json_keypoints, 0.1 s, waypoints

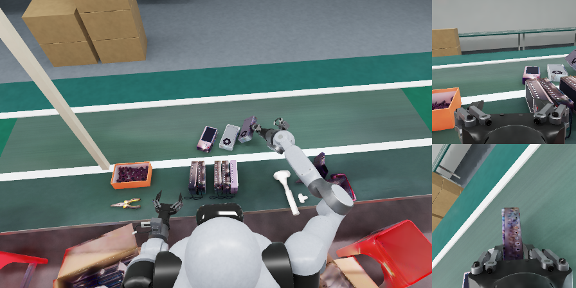R 774 -239 96, 75 31 -59, -26 -68 -68, 34. L 416 201 129, 95 -16 -28, -17 -99 0, 90. Camera -113 8 1256, 57 -3 -82, -8 -100 -2
{"right": {"points": [684.2, -275.3, 166.5, 780.8, -220.1, 114.2, 767.0, -256.9, 77.5]}, "left": {"points": [302.1, 220.4, 162.4, 406.5, 147.1, 128.6, 424.8, 255.4, 129.0]}}

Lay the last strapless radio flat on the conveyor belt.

{"right": {"points": [687.8, -280.8, 135.2, 781.1, -237.4, 72.6, 775.7, -250.7, 58.7]}}
